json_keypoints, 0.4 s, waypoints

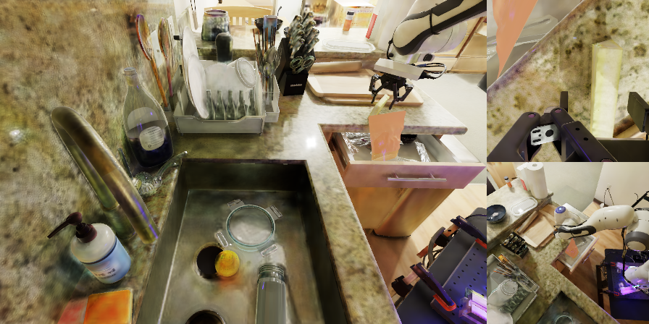R 607 -309 49, 0 0 -100, 98 22 0, 62. Camera 267 618 494, 58 -44 -68, -59 -81 2
{"arm": {"points": [607.2, -308.4, 168.8, 567.2, -317.4, 48.7, 647.6, -299.7, 48.8]}}

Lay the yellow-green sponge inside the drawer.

{"arm": {"points": [610.7, -310.2, 169.6, 571.1, -319.5, 49.5, 651.1, -301.9, 49.7]}}
